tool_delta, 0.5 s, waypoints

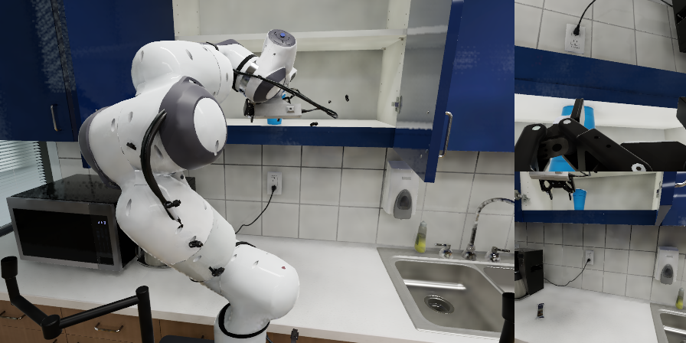R 25 83 1011, -10 63 77, -99 3 -16, 87. Camera 759, 0 26 97, 100 0 0

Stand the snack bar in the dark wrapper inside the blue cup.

R670597640494547485500
